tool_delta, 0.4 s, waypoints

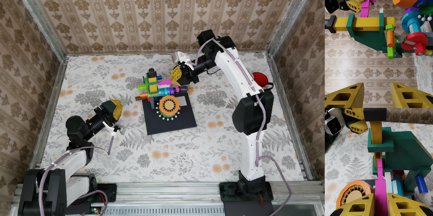R 27 710 536, -85 50 -17, -18 2 98, 11. L -186 758 451, 70 -2 71, 2 100 1, 26. Camera 965, -2 87 50, 100 2 0

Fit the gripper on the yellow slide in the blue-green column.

R505498498500501498489 L500500500500500500499
